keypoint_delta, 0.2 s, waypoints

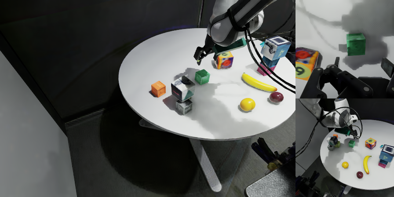R 245 527 736, -6 98 19, -95 0 -32, 88. Camera 657, -6 72 69, 100 9 0

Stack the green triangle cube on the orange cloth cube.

R475487462499499510494499496
